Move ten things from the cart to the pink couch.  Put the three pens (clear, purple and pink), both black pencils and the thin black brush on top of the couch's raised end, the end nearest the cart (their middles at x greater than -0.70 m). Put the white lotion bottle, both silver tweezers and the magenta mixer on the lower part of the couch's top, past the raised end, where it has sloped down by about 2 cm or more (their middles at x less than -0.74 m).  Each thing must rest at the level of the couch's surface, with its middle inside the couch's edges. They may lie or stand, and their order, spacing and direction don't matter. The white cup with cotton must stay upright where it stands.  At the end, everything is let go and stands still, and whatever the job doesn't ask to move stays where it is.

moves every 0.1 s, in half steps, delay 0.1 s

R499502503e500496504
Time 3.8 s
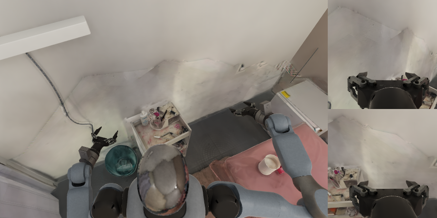C557 R597740419466557575591499542104e629698273 L409744384527528592596497473104e398754229

R499512507497498495500e503482517
R496524514490494487500e503464535
R492534523486492483500e504448555
R485544531484488479500e498440574
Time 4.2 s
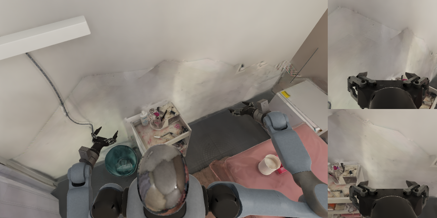C557 R596743421467562572589495545104e629693278 L409744384527528592596497473104e398754229

R476562534482484476500e492434592
R464572538480482472500e481432609
R447580544479478471500e469438628
R426596544477474472500e452452644
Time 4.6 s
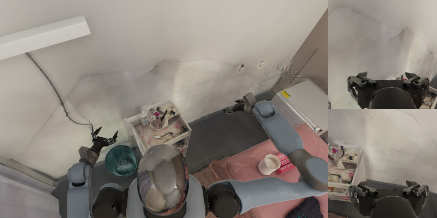C557 R589756429471576559581486557104e626681298 L409744384527528592596497473104e398754229

R408610540477472472500e436470651
R386620534478470473500e419488653
R365630521478466478500e405508650
R347640506479464482500e391528641
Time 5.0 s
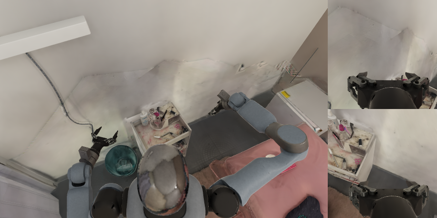C557 R567778436477589540563483576104e612675328 L409744384527528592596497473104e398754229

R334644490480464484500e382546628
R324642473481466487500e378560610
R321634456484468493500e378568589
R329624440484468495500e382570568
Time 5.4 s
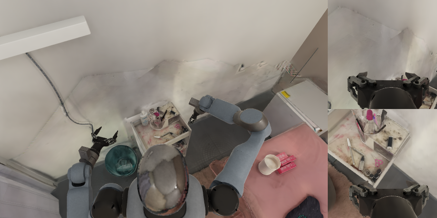C557 R531806433478595521540489591104e588684352 L409744384527528592596497473104e398754229

R338608433486472499500e389570551
R355590434488476500500e402562534
R382572438491482500500e420552522
R414550452494486501500e442538512
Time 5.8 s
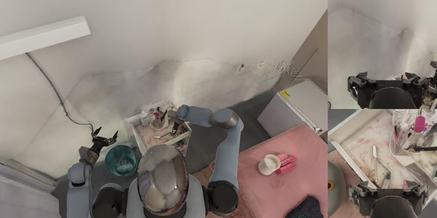C557 R499827418477597507521498598104e567697363 L409744384527528592596497473104e398754229

R451528475497492502500e468524504
R483510494e488510502
hold
hold
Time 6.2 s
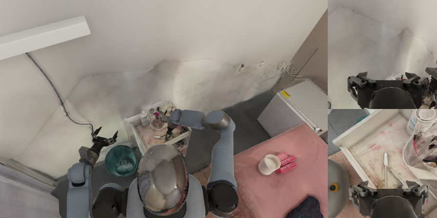C557 R490833413476597504516500599104e560702364 L409744384527528592596497473104e398754229

hold
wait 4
R495526498500500500460
R489546497500502500460
R493544492499500498460
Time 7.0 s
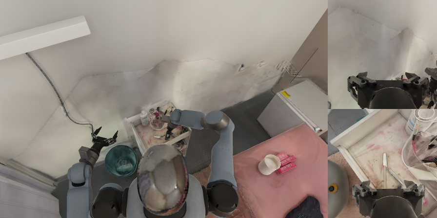C557 R489835414475597504516500599084e559703364 L409744384527528592596497473104e398754229

R496534497500500500460
R496530505502500499462e473512501
R496532500500500500475e471512502
R494524501500500500490
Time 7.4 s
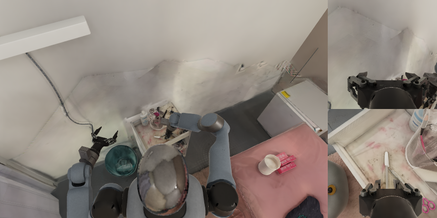C557 R488842413475597504516500599031e554708364 L409744384527528592596497473104e398754229

R502520503
R499518498
R496516497
R497516499
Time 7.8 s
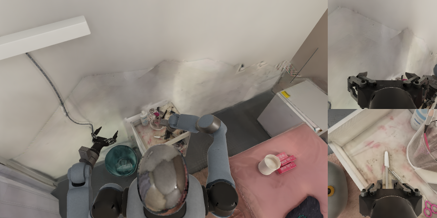C557 R487846413475597504517500599026e552710364 L409744384527528592596497473104e398754229

R497516499
R499512498
R499508498
hold
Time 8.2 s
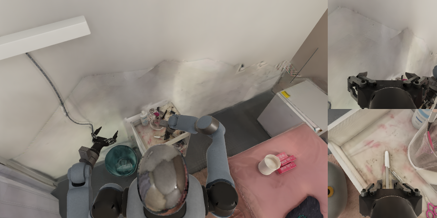C557 R486848413475597504517500599026e550712364 L409744384527528592596497473104e398754229

hold
hold
hold
R501500497500500500475
R500500500500500500475
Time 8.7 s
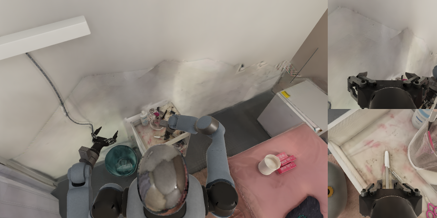C557 R486849413475597504517500599021e550713364 L409744384527528592596497473104e398754229

R500500500500500500485
R500500500500500500494
R500500500500500500494
R500500500500500500494
R500472500
R502444499
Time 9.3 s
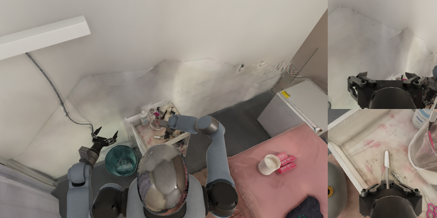C557 R487848413476597504516500599007e551711364 L409744384527528592596497473104e398754229

R505412502
R510402497
R533406493
R555416492e557416491
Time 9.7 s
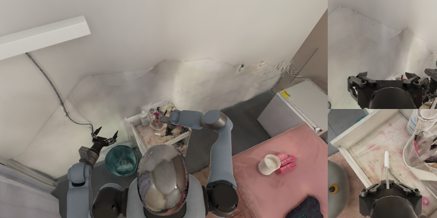C557 R489832413476597504517500599007e558700365 L409744384527528592596497473104e398754229

R542452493e533446493
R513484495
R495500491
R498500497
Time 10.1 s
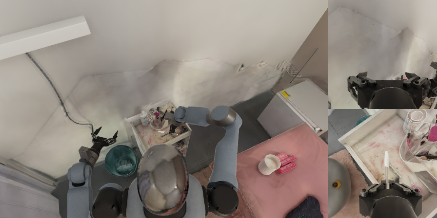C557 R496824413476597504517500599007e564690364 L409744384527528592596497473104e398754229

R498500497
R498500497
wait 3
R523496512501502497494e506494499
R588484547503510496494e529480491
R684464594506524494494e562462479
R784438625509536491494e593448462
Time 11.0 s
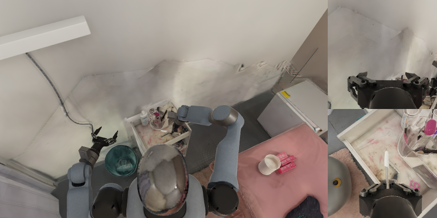C557 R506822416477597505520500598007e568688362 L409744384527528592596497473104e398754229

R696452583506524494494e560466473
R733434569508526493494e570462461
R817400542505534497494e597450436
R778418546508534493494e580462446
